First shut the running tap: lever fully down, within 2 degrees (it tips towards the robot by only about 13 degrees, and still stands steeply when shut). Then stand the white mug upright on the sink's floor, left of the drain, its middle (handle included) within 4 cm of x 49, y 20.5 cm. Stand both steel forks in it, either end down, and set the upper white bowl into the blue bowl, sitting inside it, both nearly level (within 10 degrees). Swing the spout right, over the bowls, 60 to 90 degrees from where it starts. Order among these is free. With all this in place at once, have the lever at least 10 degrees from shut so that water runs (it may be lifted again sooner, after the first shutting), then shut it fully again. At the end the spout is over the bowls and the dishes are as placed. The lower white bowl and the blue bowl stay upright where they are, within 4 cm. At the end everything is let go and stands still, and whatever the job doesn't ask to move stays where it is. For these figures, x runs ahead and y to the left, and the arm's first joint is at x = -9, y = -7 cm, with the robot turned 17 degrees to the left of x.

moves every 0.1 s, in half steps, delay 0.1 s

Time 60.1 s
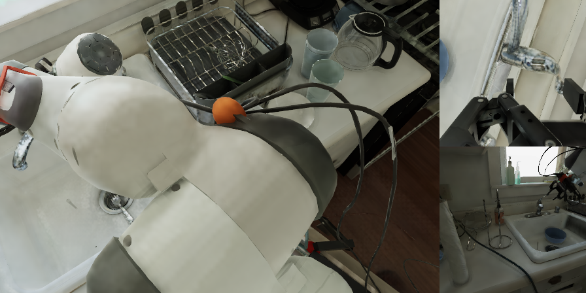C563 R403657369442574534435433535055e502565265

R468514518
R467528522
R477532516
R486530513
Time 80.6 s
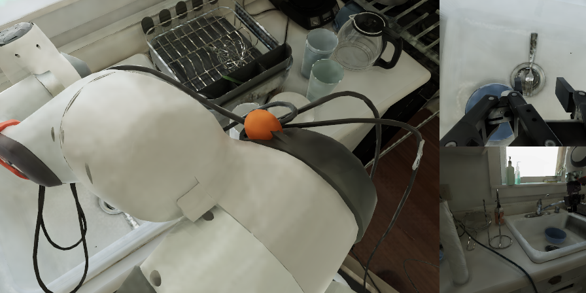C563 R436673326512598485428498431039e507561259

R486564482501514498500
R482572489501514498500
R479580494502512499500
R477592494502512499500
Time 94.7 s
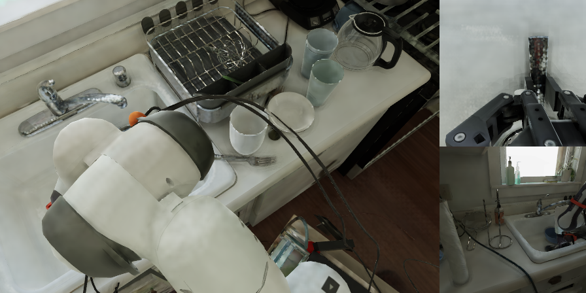C563 R433749313516597482423500436016e477590283

R502498499500500500483
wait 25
R498470506
R497438510
R501398513499496496490
R507366512497492489490
R518340511495484480490
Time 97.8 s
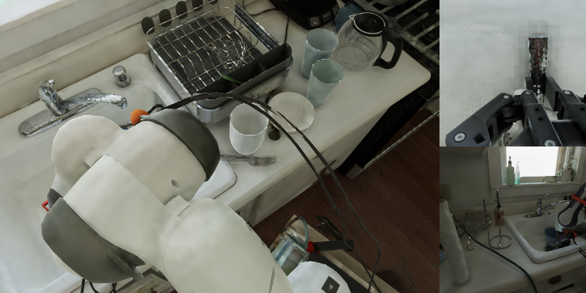C563 R432742314516597482424500435016e479586281

R525330509495480474490
R525326507496476470490
R521328506496474468490
R524334511495472465490
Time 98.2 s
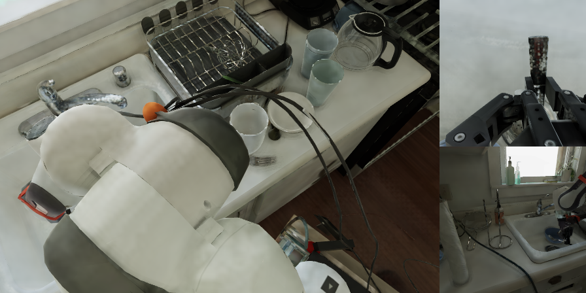C563 R436718315528594483432507427016e487575273

R529338514495472465490
R541344524495470464490
R550348530494468463490
R564354538494468461490
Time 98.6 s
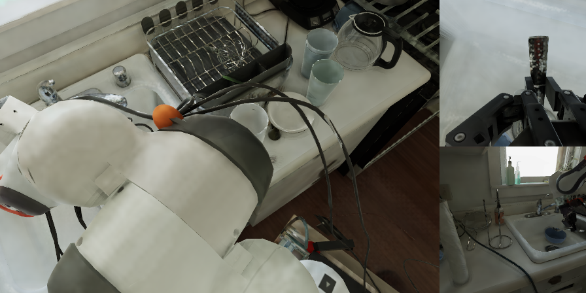C563 R442695317546588487446516418016e492569267

R571358542494468461490
R582368547493466459490
R590376550493466459490
R598382552493466459490
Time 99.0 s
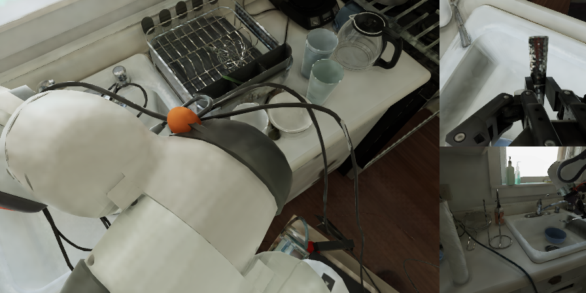C563 R454675323564577495465523409016e496567264

R602386551492466461490
R604388551492466461490
R607388548492466461490
R612390545494466461490
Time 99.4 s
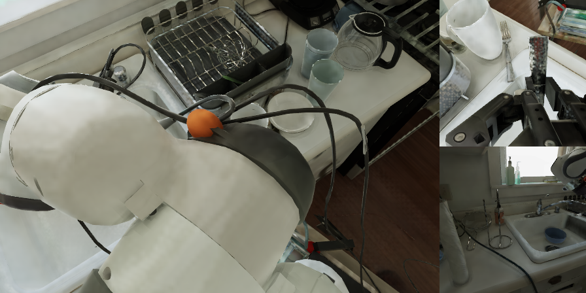C563 R472656333580560508490525404016e500564261

R613390541494466461490
R619394543492464461490
R620398545492464461490
R613416541493468465490
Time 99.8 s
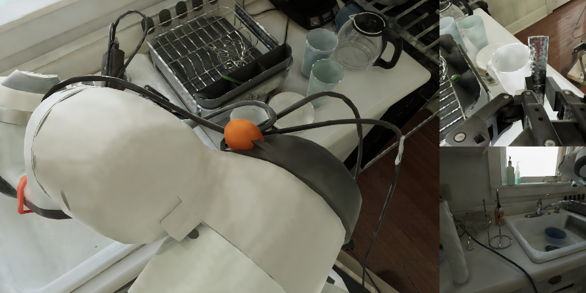C563 R489641342588543522513522404016e508560256

R602430536494474469490
R592442534495476474490
R563460526497482482490
R562468531497480482490
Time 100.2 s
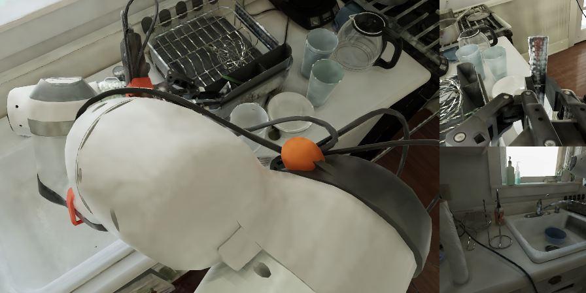C563 R502633346590530531527517405016e515558251

R564470538497478482490
R574470547495476480490
R560476537495482486490
R565478536495482486490
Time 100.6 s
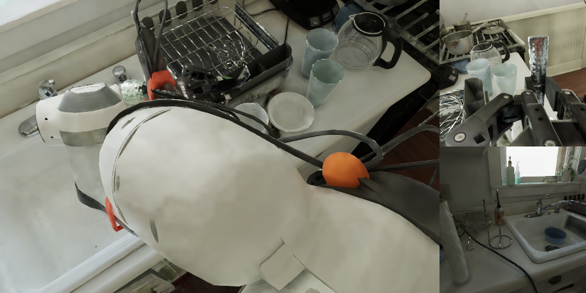C563 R513629352589520541539511409016e522557248

R564478540496482484490
R565478543496480484490
R562482540498482485490
R542486528498488491490
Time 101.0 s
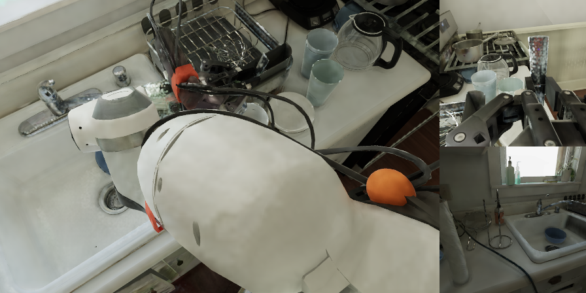C563 R521627357587513547547506412016e526556245

R533486524498490493490
R527486524499490496490
R526486526499490496490
R527486524499492496490
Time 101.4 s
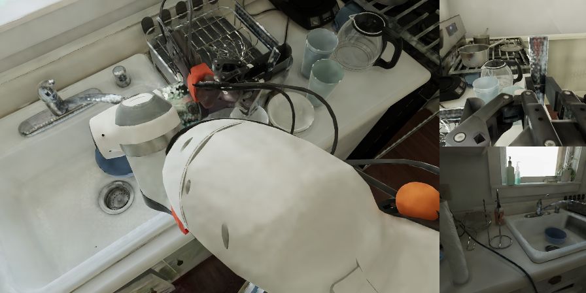C563 R527626359585509552552503414016e529556243

R525486521499494496490
R521486520499494496490
R519486520
R519486522501496498490
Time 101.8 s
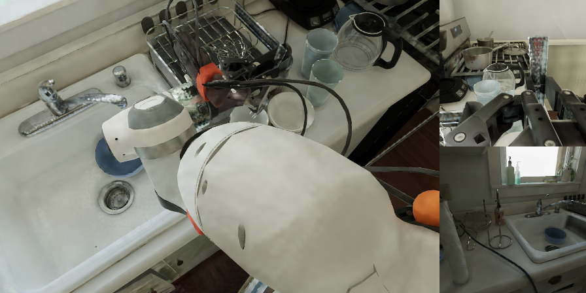C563 R530626361583507555555500416016e531556242

R518486519
R514486518
R508486515
R506486514
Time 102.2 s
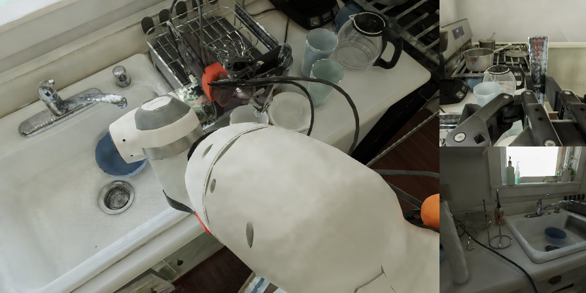C563 R532626362583506556556500417016e532556242

R505484514
R505486514
R505486512
R501490511
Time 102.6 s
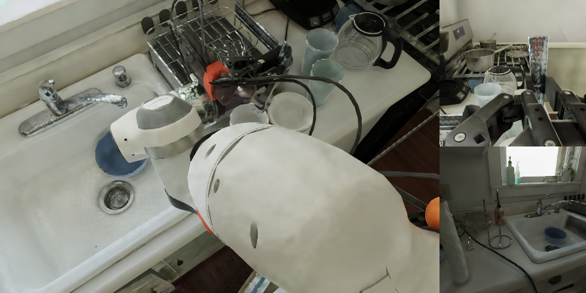C563 R533625363583506556556500417016e532556241

R500492508
R496496507
R496498505
hold
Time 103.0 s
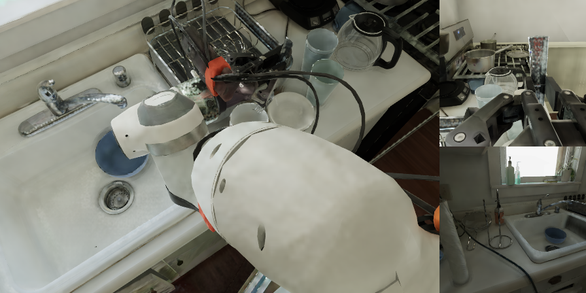C563 R533624363583506556556501417016e533556241

hold
R499504502
R499504502
R499504502
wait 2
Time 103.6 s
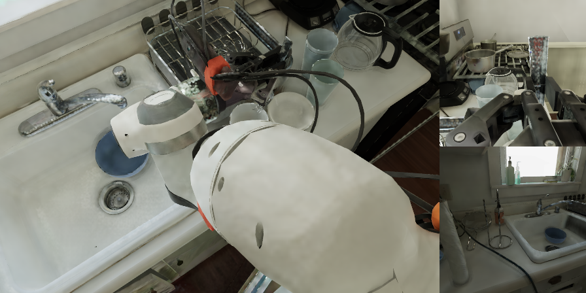C563 R533624364583506556556500417016e532556241

hold
hold
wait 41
R493528494
R486556490498498501490
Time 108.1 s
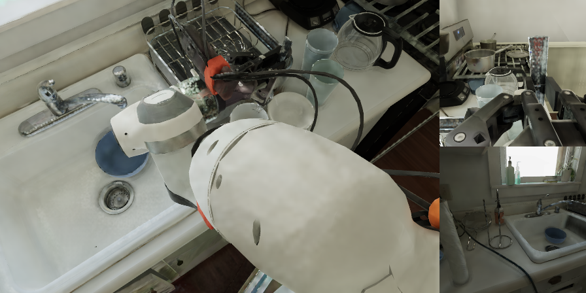C563 R533625364583507556556501417016e532556242

R480582488497498503490
R472600490
R470592496497498503490
R468594497497498503490
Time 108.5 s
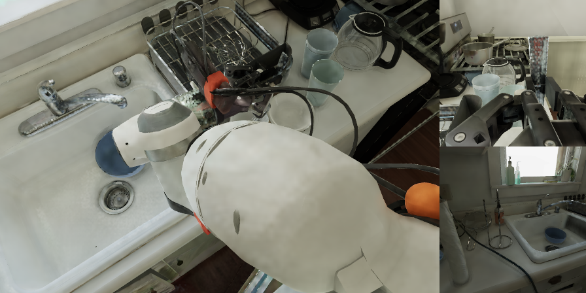C563 R532634361583508555555501417016e529556244

R467594499496498505490
R469588500496498505490
R473580501
R475570501
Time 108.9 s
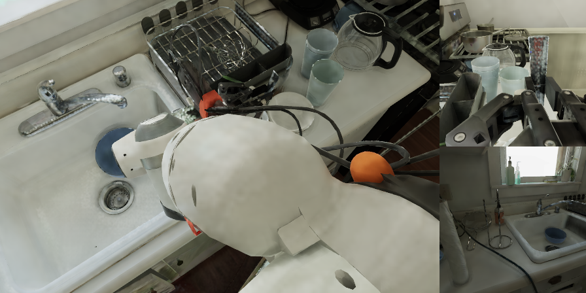C563 R529646359583511555555500417016e523557250

R476560504497498503490
R478550504
R479540507
R481534507
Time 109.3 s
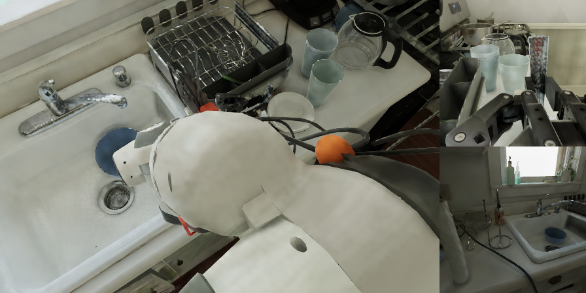C563 R527653358583512555555500417016e519558254

R481532507
R481530507
R481530507
R481530509
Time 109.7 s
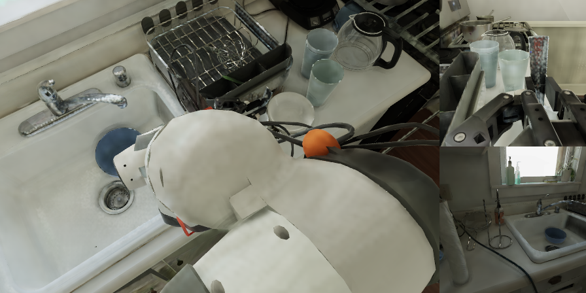C563 R527656358583512555555500417016e517558256

R483526510
R483520510
R485516510499498502519
R485512510499498502519
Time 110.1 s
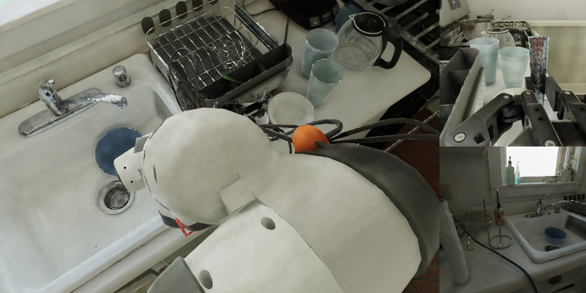C563 R526658357583512555556500417016e515559257

R485512510499498502519
R485512510499498502511
R487510509
R492508506
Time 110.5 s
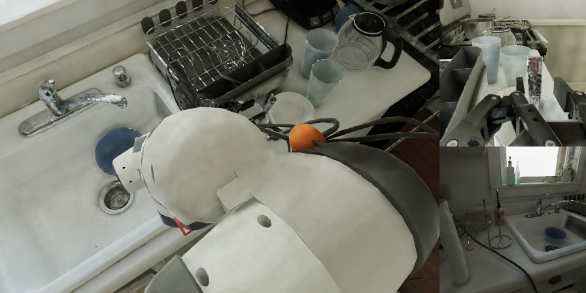C563 R525659358582513556556500417035e515559257

R497506503
hold
hold
hold
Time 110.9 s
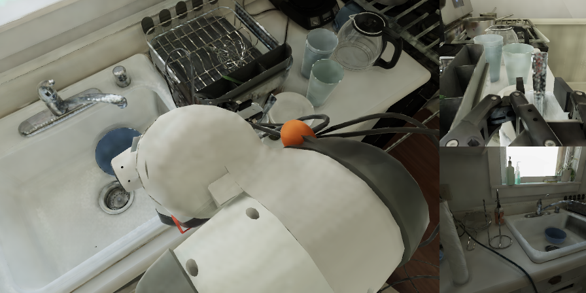C563 R524660359582513556556500417035e513559258

hold
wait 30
R475490485
R453482468
R451480468
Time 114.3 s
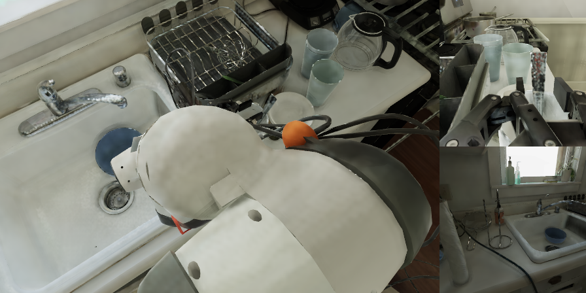C563 R523660358582514556556500417035e514559258

R438476460502504501500
R434476455501508504500
R428476453500510506500
R432490467500518516500
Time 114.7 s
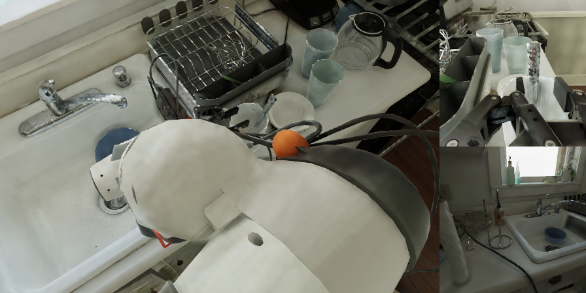C563 R514659352581518555556502417035e514559255

R444506478499524527500
R455522492497532534500
R457534499495534540500
R455544504497534543500
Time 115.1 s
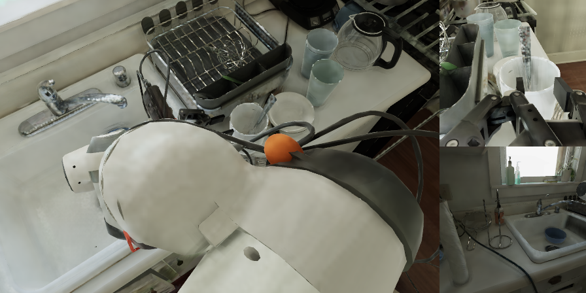C563 R505661346583533545545508411035e513559254

R459550507497534543500
R460554510497534543500
R461558508497536543500
R461558508496536545500
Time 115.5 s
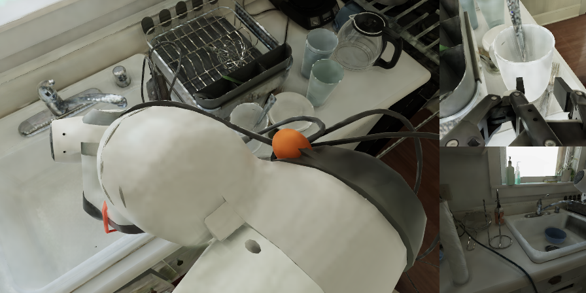C563 R499667345578554531529513405035e514559255

R461558508497536543500
R461556508497536543500
R462554508498534539500
R471544509498528529500
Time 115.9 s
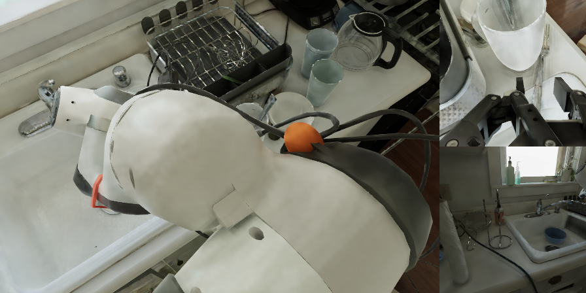C563 R494673344568570520513515402035e514559256

R483542510499522520500
R493542511499518512500
R497542510500516508500
R502540509500514506500
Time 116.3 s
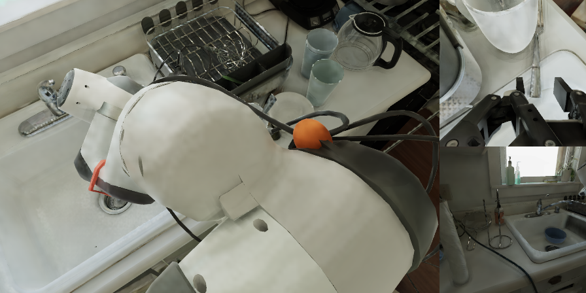C563 R491676344560579513503515401035e514559257

R502540507498512506500
R503540505498512506500
R503540503498512506500
R505534504499510504500
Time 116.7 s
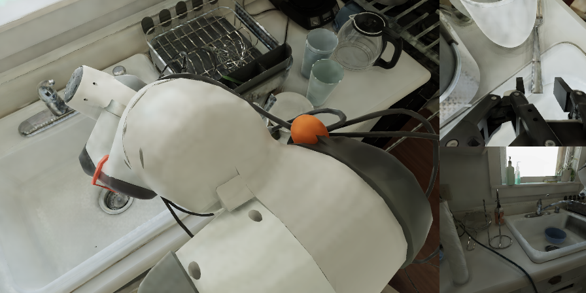C563 R491680345557581511498515401035e514559258

R506528502499508502500
R506524500500508500500
R506522500498508499500
R507522498498508499500
